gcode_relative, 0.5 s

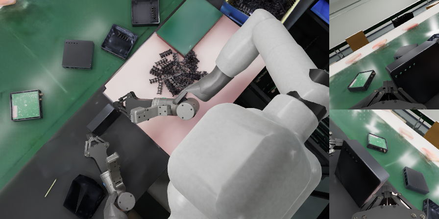R 386 41 90, 77 57 -27, 63 -63 46, 0. L 379 179 85, 95 -32 0, -29 -88 -38, 0. Camera 132 68 1154, 11 -12 -99, -73 -68 0

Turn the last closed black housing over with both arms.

T1 G91 G1 X2.9 Y-4.4 Z-0.8 A-0.4 B18.6 C0.4 S0.0
T2 G91 G1 X2.1 Y4.2 Z0.8 A0.0 B18.6 C0.0 S0.0
